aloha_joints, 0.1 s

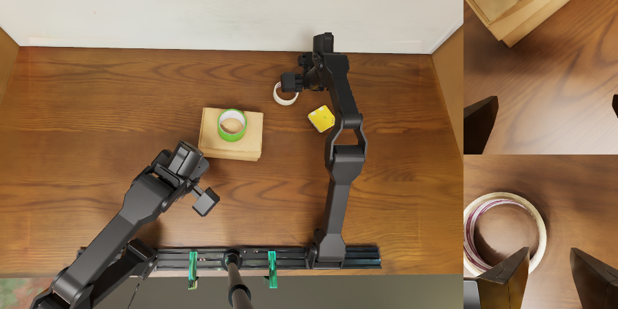R joints -1 141 127 -57 -2 -4, 557 -254 68, 34 3 -94, 6 -100 -1, 30. L joints -35 63 52 -54 0 9, 207 105 156, 34 -24 -91, -68 -73 -7, 86. Camera 23 38 895, 33 -5 -94, -2 -100 4
[-0.604, 1.105, 0.910, -0.950, 0.007, 0.166, 1.00, -0.017, 2.459, 2.220, -0.990, -0.033, -0.074, 0.35]

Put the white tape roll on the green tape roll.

[-0.604, 1.105, 0.910, -0.950, 0.007, 0.166, 1.00, -0.007, 2.535, 2.231, -0.928, -0.028, -0.059, 0.35]
